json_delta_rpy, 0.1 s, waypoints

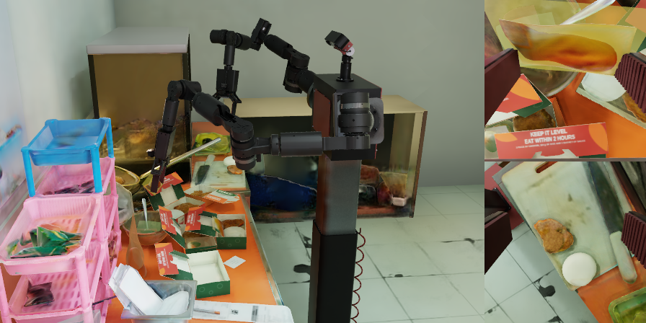R 374 -354 289, 11 18 -98, 83 -56 0, 83. L 648 163 183, 22 -2 -98, -20 -98 -3, 74. Camera 508 1778 859, -10 -93 -34, -99 10 0

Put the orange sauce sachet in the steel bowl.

{"right": {"position": {"x": 0.1, "y": 0.1, "z": 0.0}, "rotation": {"roll": -0.1, "pitch": 0.2, "yaw": 0.2}, "grip": 1.00}, "left": {"position": {"x": 27.8, "y": 57.6, "z": 1.8}, "rotation": {"roll": -1.8, "pitch": -2.5, "yaw": 15.3}, "grip": 0.82}}
